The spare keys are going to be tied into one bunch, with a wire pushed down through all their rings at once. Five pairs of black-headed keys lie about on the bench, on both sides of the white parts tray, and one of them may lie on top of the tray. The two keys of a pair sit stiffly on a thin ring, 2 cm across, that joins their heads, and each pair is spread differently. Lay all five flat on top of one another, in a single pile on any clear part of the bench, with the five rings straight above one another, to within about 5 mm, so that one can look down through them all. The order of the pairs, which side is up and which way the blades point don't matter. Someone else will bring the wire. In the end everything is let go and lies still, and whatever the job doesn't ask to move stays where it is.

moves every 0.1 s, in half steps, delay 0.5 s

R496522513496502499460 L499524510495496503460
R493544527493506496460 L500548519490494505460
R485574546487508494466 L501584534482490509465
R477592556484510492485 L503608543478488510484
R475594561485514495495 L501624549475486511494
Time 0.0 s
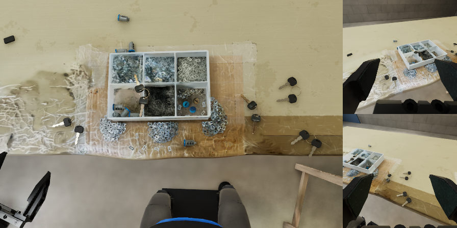C578 R568617254462529588592505538082e575630187 L431620253535525590594497465082e425635185

R475588563489518496500 L501626549475484513500
R477574562492520497500 L501624549475484513500
R478564560496522499500 L501622547475486511500
R481554557498524499500 L499604540479488508500
R479550556498524499500 L501586534483490507500
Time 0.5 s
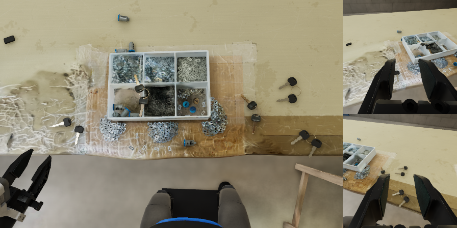C578 R567630262471537588595504530034e576634189 L430634259528534590596496472034e425640186

R482548555498524499500 L501558523487492506500
R482550553498524499500 L499540516492494506500
R486548550496526499500 L499518510496498505500
R488544549494526498500 L500504506
R492542548492528497500 L499496504
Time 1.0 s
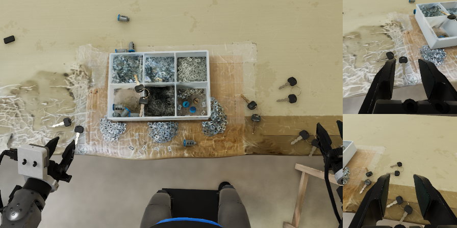C578 R565645275488542590599503511034e577638196 L430660268515552584599498483033e425646190

R496544545492528499500 L499492504
R493546546485530499500 L499492504
R494546551483534501500 L499492504
R494540549481534500500 L499494504
R497544541478532501500 L499494504
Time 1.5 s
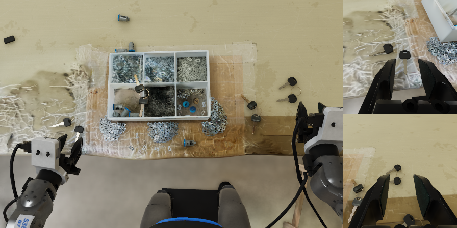C578 R561654287506544590600503492034e579640210 L430667270512557581599498487033e425647192

R501528530483524501500 L499494502
R499514523489516501500
R500500513496508499500
R495488509e488506511
R493482508
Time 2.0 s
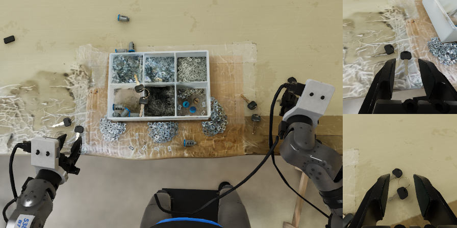C578 R560664299526553580595502468034e573646227 L430667271511557581599499487033e425647193

R493478508508498501500
R499476508509498499500
R495476509508498501500
R493480508506498500500
R496486505
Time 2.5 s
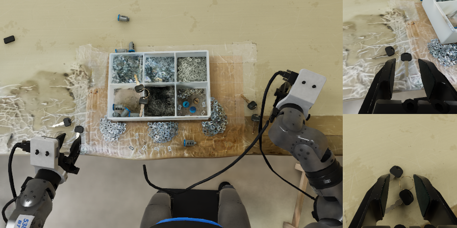C578 R560669301534561572591499458034e569649234 L430666271511556582599500487033e425647193

R497494501
hold
hold
hold
hold
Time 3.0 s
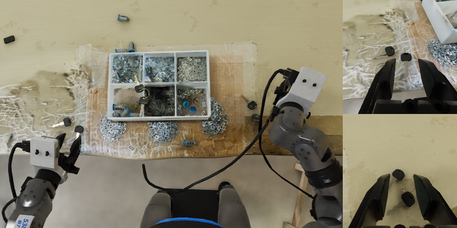C578 R560667302534559573591499458034e568649234 L430666271511556582599500487033e425647193

R501508509 L503512509
R503514516 L504520518
R504520518 L503524522
R505520516 L500522519499500502500
R504516514 L499518515
R503512509 L499512510
R501514504 L498512506
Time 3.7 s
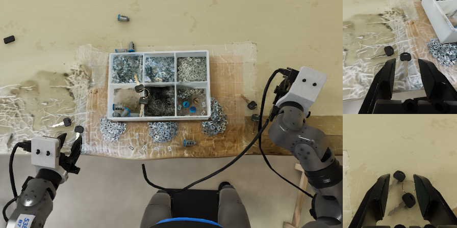C578 R559667303534558574591500459034e568649235 L431667271512556582599499486033e425647193

R499518502 L498512506
R499520502 L498516506
R502522501 L499516504
R503516499 L499510504
R501512498 L499504502
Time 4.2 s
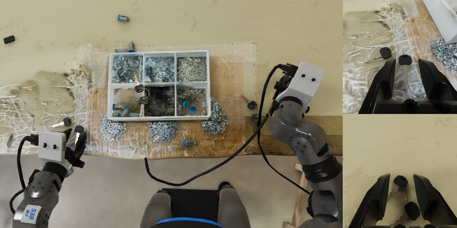C578 R560669306534558574591500458034e567649236 L431671274512557581599500485033e424649195

R501508498 L500504500
R501508498 L500504500
R501508498 L500506500
R501508498 L500504500
R501506498 L499504497
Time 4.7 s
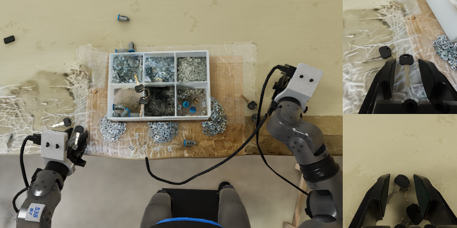C578 R560672306534558574591500458034e566650236 L431673275512556582599501485033e425650195

L499504497
L499504497
L499504497
L499504497
L499504497
R500502500499500502480
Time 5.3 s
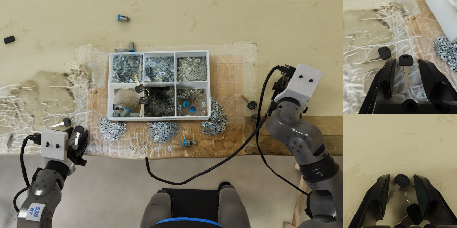C578 R560672306534558574591500458034e566651235 L431673275512556582599501485033e425650196

R500502500499500502480
R498502499499500502489
R499502497499500502493
R501500498500500500493
R501500498500500500493
R501476498
R500452500
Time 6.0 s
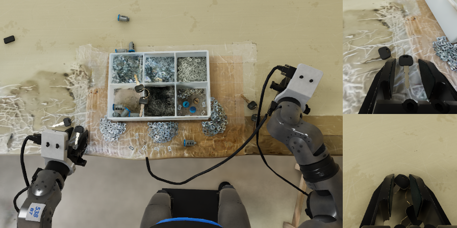C578 R560672306534558574591500458022e566650235 L431673275512556582599500485033e425650195

R463448467500482500490
R428454438503464503490
R399468412503448503490
R388468406505444504490e515512456
R399470416508448503504e511508468
R415472427508456503500
R443478449506470500490
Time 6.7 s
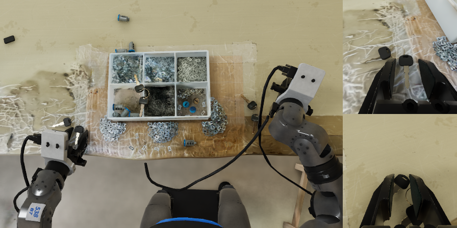C578 R558668302530560574593499463022e568649235 L431673275512556582599500485033e425650195

R458486463504478501490
R478492482502490501490
R492494493502496501504e508486501
R498496499e508486501
R498498499500500500490
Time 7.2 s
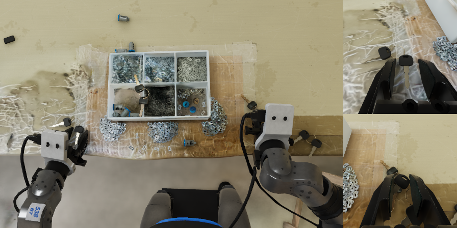C578 R538664284501560580600501499022e572650226 L431673275512556582599500485033e425650195

R496498501
R497496501
hold
R500498500500500500504
R500500500500500500490
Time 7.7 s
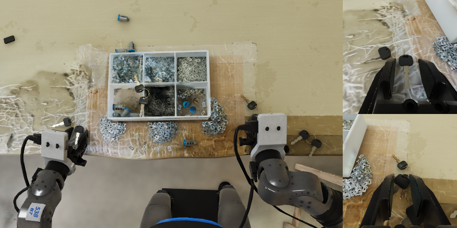C578 R535663280496559580600500505022e573649225 L431673275512556582599500485033e425650195

R498506525504498499493
R498512544508498501493
R503514543509500499493
R504514537507500498490
R503510537507500498490
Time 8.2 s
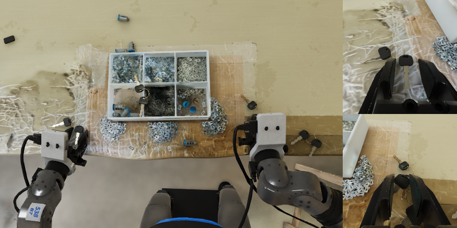C578 R534663280495559581600501505022e573649226 L431673275512556582599500485033e425650195

R503510537505500497490
R503510530505500497504
R503508522
R502510513503500499490
R501512509
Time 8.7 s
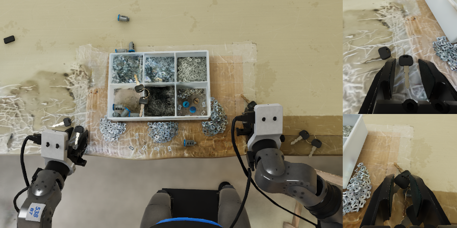C578 R534665286494556583600502507022e571651227 L431673275512556582599500485033e425650195

R500514506
R503516505502502501504
R503514505
R501508503502500501490
hold
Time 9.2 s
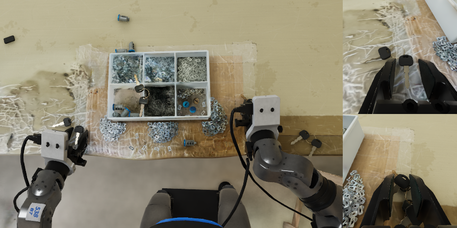C578 R534668292494554584600501507022e569652229 L431673275512556582599500485033e425650195

hold
R502500501501500498504
hold
R502500501500502500514 L500502500498500499480
R502500501500502500512 L498502499500500500480
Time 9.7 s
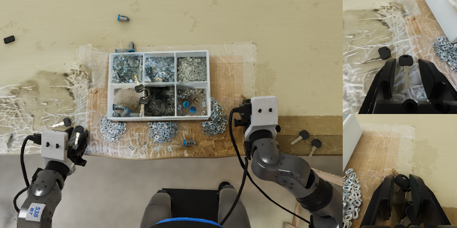C578 R533670293494553584600501507022e569654228 L431673275512556582599500485033e425650195

R502500501500500500507 L498502499498500499489
L500500500500500500493
L500500500500500500493
L501500498500500500493
R502474501 L500476500
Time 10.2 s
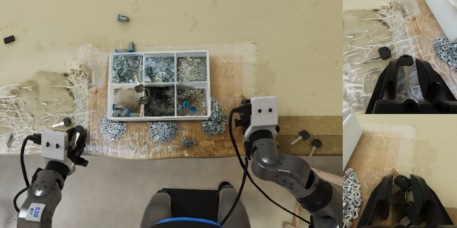C578 R533670293493553584600501507029e569654228 L431673275512556582599500485023e425650195

R502448501 L500450500
R523448499500494500500 L516418508503502499490
R549466497497486501500 L537390523511506497490
R568476497499484502500 L568388535518508496504
R569472502501484504500 L587396544520510492500
R566468505503484503500 L603428545520510490500
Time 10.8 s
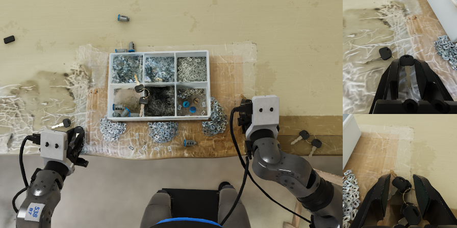C578 R534668293495553585600500507033e570652227 L430673275511558581599501486021e424649197

R567466508506484502500e516474465 L609458545518510489490
R561470508506488502500e511482474 L600480535515508488490
R554474508504490501500 L585486528512506489504
R540480505503494499500 L573490520509506491500
R532484504 L568490516507506492500
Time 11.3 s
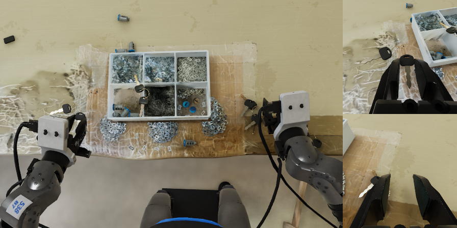C578 R546663292487555582599500516033e577643221 L440654281512553584599503483020e420641206

R516490503 L561492514507504492500
R511490504 L553504507501502490490e506530551
R506492502 L551520500494504494490
R506492502 L547518499492504497504
R504494501 L546502502498504499500
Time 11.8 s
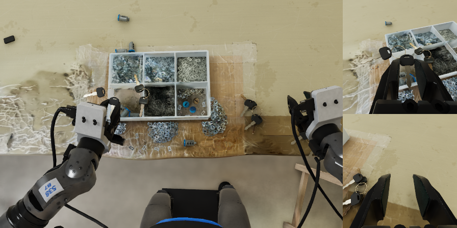C578 R557659293479554582597501525033e579638216 L459650287519545587597504476020e419630216

R504496501 L547496503501504498500
R504498501 L567494501501506498490
L587494499501510498490
L610492499501512498504
L616498499498512499500
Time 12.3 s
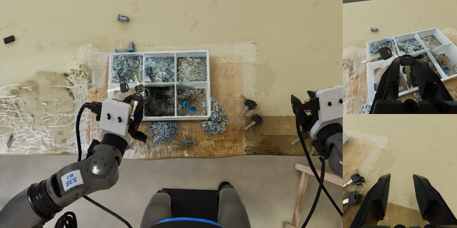C578 R558658293479554582597501525033e579637215 L470650289524542587596501473020e421633226

L625496499498512499490
L626496502498512499490
L628494494498512499504
L630494488498514499500
L616508463491514503500
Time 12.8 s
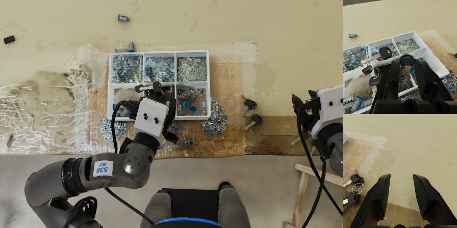C578 R559658293479553582597501524033e579637215 L490650289533541585593501464020e433640243

L603520444485514508490
L570542441485512508490
L540558454487506506504e540538486
L520548473493502502500e520538485
L518524483498502499500
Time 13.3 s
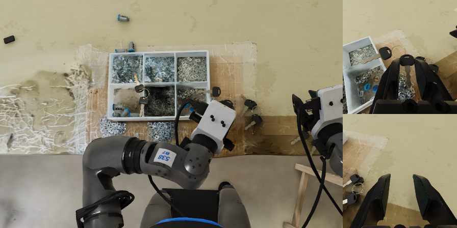C578 R559658293479553582597500524033e579637215 L520652285543547577587501451020e457643256

L512500496503502497490
L510492495
L509486499503500492504
L508484501503500492500
L508482501503500492500
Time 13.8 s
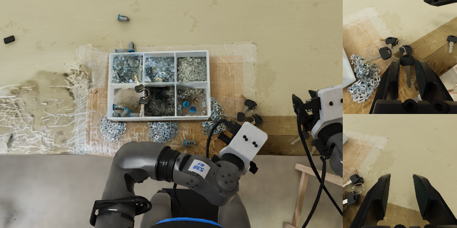C578 R559658293479553582597500524033e579637215 L531664274544558568583501445020e470648255

L509482499503500492490
L507484498502500494490
L506488500501500496504
L504492501
hold
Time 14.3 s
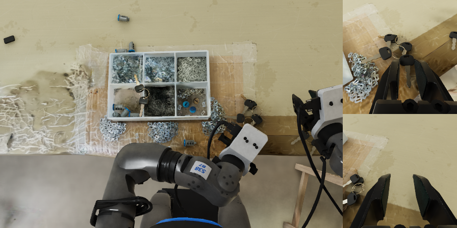C578 R559658293479553582597500524033e579637215 L532666274544559568583502445020e470649255

L500500500500500500490
hold
L500500500500500500504
L510508516500502500500
L516512528
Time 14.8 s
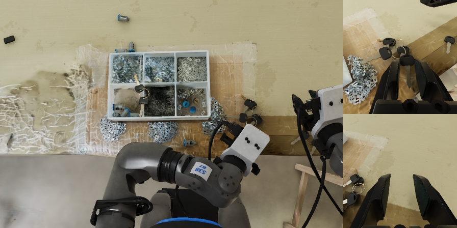C578 R559658293479553582597500524033e579637215 L533664274545557569583500444020e470649255

L517514537502504501490
L515514530
L513514525501504503504
L510512522e508512494
L508508515e509514492
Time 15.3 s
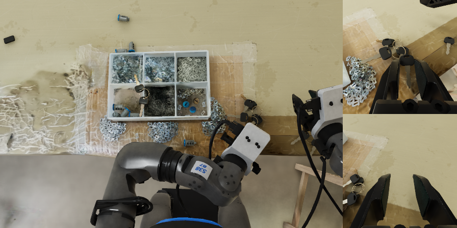C578 R559658293479553582597500524033e579637215 L534664275546557568583500444020e471648255

L503508511502500501490
L499512510
L501518504500500500504
L501520504
L501514503
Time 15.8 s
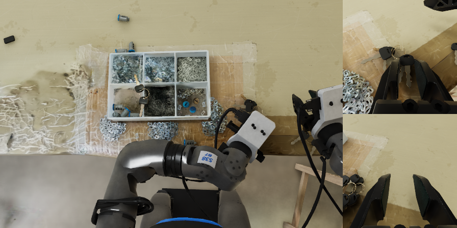C578 R559658293479553582597500524033e579637215 L537667280548557567581500442020e472648255

L500508500502500501490e502512494
L501506498e502510494
L500502500500502500504
hold
hold
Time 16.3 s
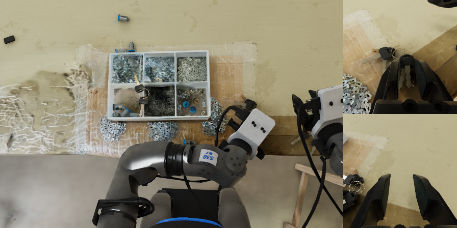C578 R559658293479553582597500524033e579637215 L537669282548557567582500442020e472650254

L497502501499500502490
hold
L498500499500500500514
L500500500500500500512
L501500498500500500509
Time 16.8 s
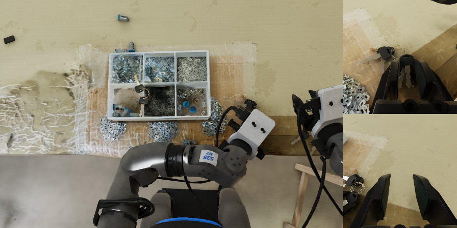C578 R559658293479553582597500524033e579637215 L538670282548557567581500442020e472651254

hold
hold
hold
L500474500
L500450500
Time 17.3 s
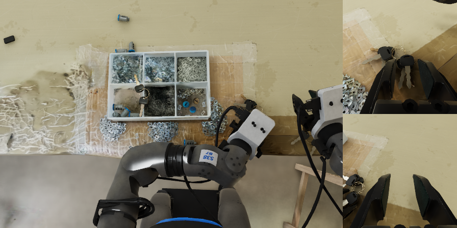C578 R559658293479553582597500524033e579637215 L538670282548557567581501442032e472651254

L460430512506500496500
L419428522509502492500
L385442529514502490500e398510496
L380458524513504487500e390522476
R475496511504494501500 L375472522513504487500
R451492520508490503500 L368476524516504490500
R413488534511486504500 L374482511513506492500
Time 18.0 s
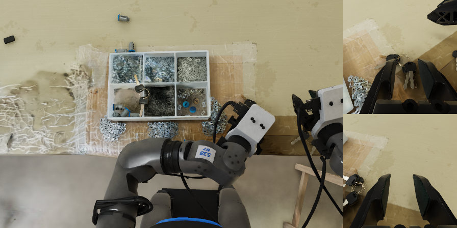C578 R559658293479553582597500524033e579637215 L536663283548555568582501442032e472648255

R389488541513484504500 L375484507510504495500
R371494539509480505500 L381482503508504496500e419490414
R369502532506480502500 L384484501505504497500e435486411
R368506522501480498500 L387488498
R371512514496480494500 L386486500504500501500
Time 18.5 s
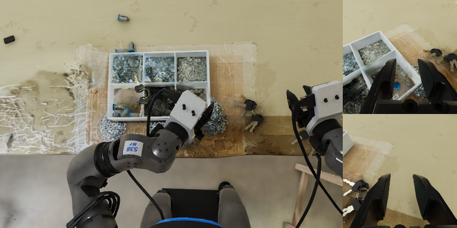C578 R554655296475549583596501528033e578638219 L503656290551546573582500443032e443649247

R368514503492480493500 L405484500502498501500
R368516496488480492500 L420482501
R365514489486478491500 L426488494501498503500
R367516483484478486500e400494560 L420490494498496506500
R366516472478478482500e389484554 L403492487495496509500
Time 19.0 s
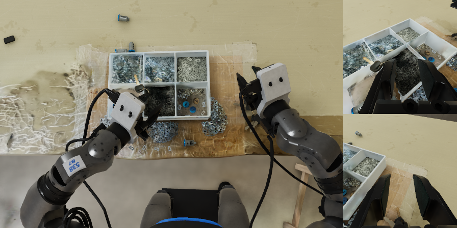C578 R525652305461541583591502542033e569644237 L477656289553545572581499441032e425646228

R369516463473478479500 L389492480492496510500
R391516462474482477500 L387502477492496512500
R405516462475484479500 L396504478494496513500
R435512472484488484500 L422508482494498511500
R454510480489492488500 L441504489497498508500
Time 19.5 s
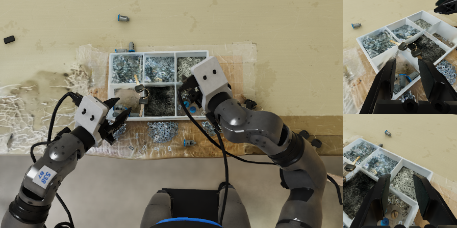C578 R495652304451549572583502555033e551644252 L460656287553547570580498440032e420641216

R475504487494494492500e468492500 L466502495
R482498490499494496500e477498499 L480502497
R492494493503496497500 L487504500
R495494496 L490504499
R491492495 L490506499
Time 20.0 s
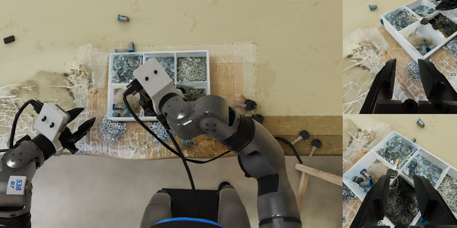C578 R475654298451566557577502563033e532638258 L441658282550555567581499441032e419638209

R490492492503494499500 L492506497
R491492495 L494502500
R495496496
R497498497
hold
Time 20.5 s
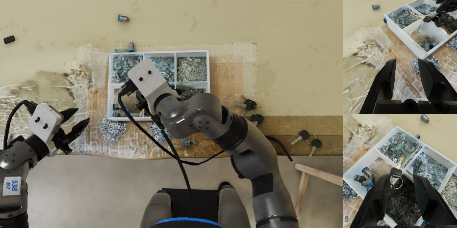C578 R473656297452568555577502564033e528638258 L439657281549555567581500441032e419638208

hold
hold
hold
R492510506
R487520508500502500500
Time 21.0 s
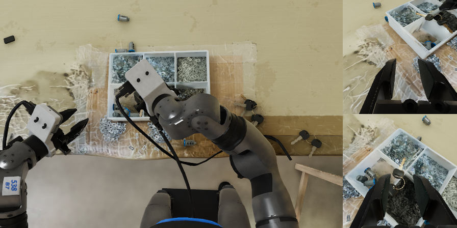C578 R473655297452568555576501565033e528637258 L438658281548556567581500441032e419638208

R487524513
R490522511
R494522513500504500500
R497516509
R500516506
R501518503
R501522503
R501520503
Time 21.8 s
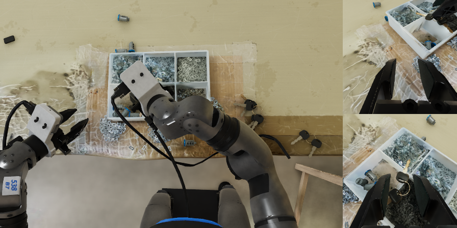C578 R469658297451568555575501566033e526638257 L438658281548556567581500441032e419638208

R501512503
R501506503
R502504501
R502504501
R502504501
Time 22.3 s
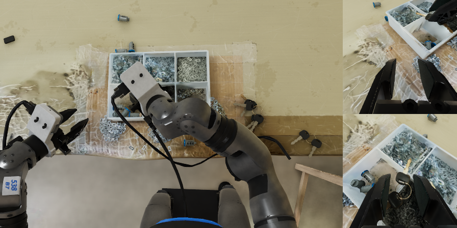C578 R469661298452568556576500565033e526639257 L438658281548556567581500441032e419638208

hold
hold
hold
R500502500500502500481
R500502500500502500481
R498502499500500500490
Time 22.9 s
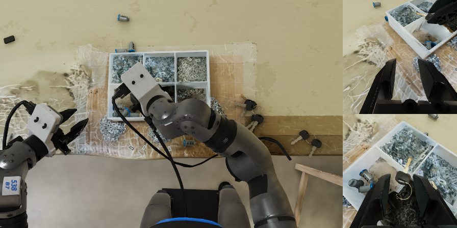C578 R469662298452568556576501565033e526639257 L438658281548556567581500441032e419638208

R497500497497498501493
R497500497497498501493
R497500497497498501493
R498492499
R498482499
